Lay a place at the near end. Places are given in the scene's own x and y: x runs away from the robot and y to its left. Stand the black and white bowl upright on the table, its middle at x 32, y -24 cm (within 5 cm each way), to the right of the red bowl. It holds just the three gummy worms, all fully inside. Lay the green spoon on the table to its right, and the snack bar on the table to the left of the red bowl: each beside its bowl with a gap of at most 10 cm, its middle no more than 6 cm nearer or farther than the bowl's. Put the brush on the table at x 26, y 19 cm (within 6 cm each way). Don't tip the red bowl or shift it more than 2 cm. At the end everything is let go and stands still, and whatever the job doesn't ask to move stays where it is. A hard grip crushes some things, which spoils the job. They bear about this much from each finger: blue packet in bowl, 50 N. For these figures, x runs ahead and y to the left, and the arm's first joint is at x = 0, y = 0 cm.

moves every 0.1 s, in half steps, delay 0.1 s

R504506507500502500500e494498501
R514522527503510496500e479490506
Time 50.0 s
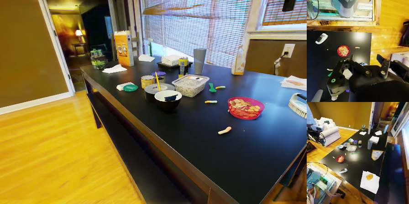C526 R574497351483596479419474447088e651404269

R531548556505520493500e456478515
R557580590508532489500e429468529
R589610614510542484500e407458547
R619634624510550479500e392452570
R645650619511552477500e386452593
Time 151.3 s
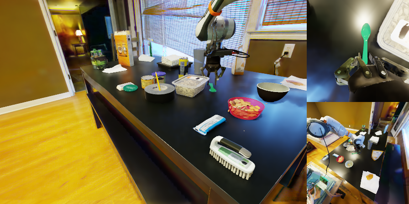C526 R582580457496597476403502524038e597453371

R496508502504502504500
R496508502504502504462
R497506499504502504462
R499504498502502504465
R501502497501500502476
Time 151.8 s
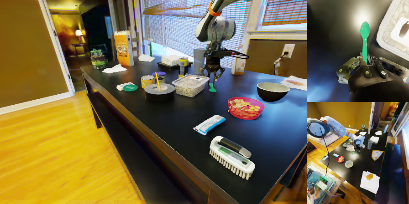C526 R581581458494597478403500526019e597453371

R504502496500498500481
R504502496500498500481
R504502496500498500481
R504502496
R504502496
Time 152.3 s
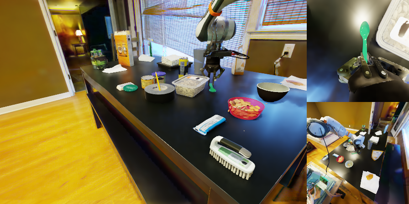C526 R581581458494597478403500526019e597453371

R504502496
R504502496
R506486495
R506472495
R521454496
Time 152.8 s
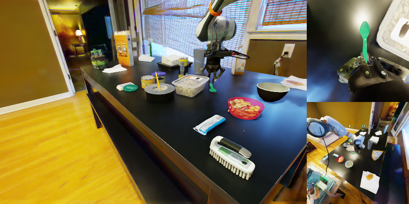C526 R582581457494597478403500525019e598451371

R530434498
R536426500
R536422500
R523438497
R511454495
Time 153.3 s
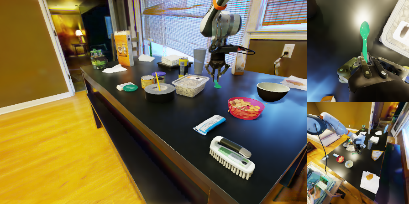C526 R588574457494598479403500526019e599447369

R502468495
R498476496
R496478500
R495476503
R495476503
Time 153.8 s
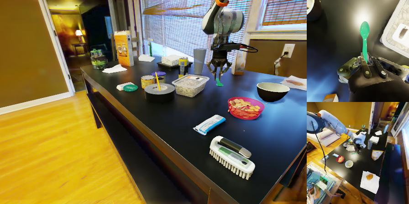C526 R589573456494598479403500526019e599444369

R496480502
R499488503
R499496503
R499504503
R500506504
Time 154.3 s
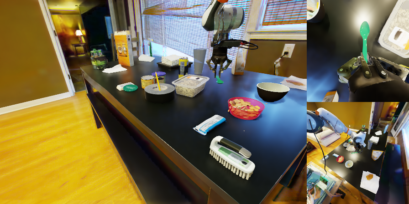C526 R589569456494597478403500525019e600442368

R498506505
R498506505
R498506505
R500506504
R500506504
R502506504
R502506504
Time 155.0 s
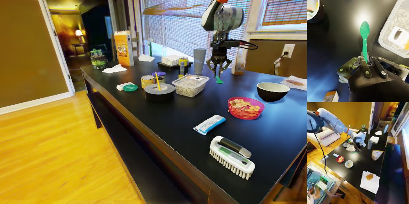C526 R588570456495597478403500525019e600443368

R501504502
hold
hold
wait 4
R516498501500492500490
R531498504500484500490
